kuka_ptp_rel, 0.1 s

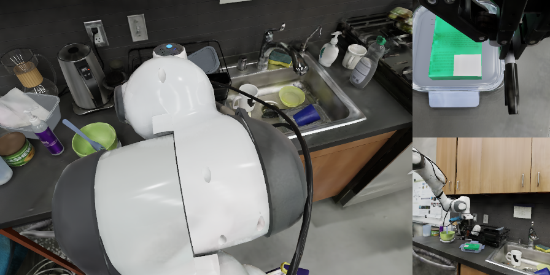R joints 22 5 -31 -129 5 134 61, 531 -84 234, 2 0 -100, -96 -29 -2, 11. Camera 0 19 927, 57 -21 -79, -34 -94 1

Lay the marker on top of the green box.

PTP_REL {A1 -0.98, A2 2.76, A3 0.39, A4 2.71, A5 1.65, A6 -0.38, A7 -1.33}
GRIP(0.1)
